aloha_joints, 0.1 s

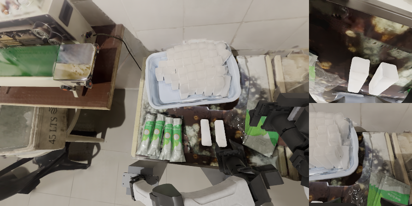R joints -1 72 71 -42 1 0, 335 -259 217, 74 -3 -67, -4 -100 1, 74. L joints -74 126 108 -67 -23 92, 223 -155 88, 41 2 -91, -23 97 -8, 56. Camera 237 40 764, 24 19 -95, 4 -98 -18
[-1.299, 2.204, 1.891, -1.161, -0.408, 1.606, 0.76, -0.016, 1.250, 1.245, -0.724, 0.020, 0.005, 1.00]

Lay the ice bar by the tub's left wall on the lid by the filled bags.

[-1.282, 1.996, 1.798, -1.246, -0.507, 1.386, 0.76, -0.016, 1.250, 1.245, -0.724, 0.020, 0.005, 1.00]
